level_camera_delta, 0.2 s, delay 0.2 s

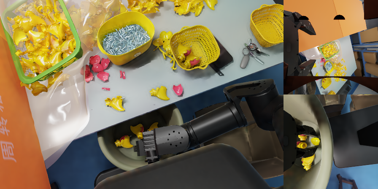R 19 921 51, -2 100 5, -99 -1 -13, 48. L -390 222 119, -5 83 56, 100 3 3, 108. Camera 753, 0 95 31, 100 0 0

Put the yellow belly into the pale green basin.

R502462498500500500505
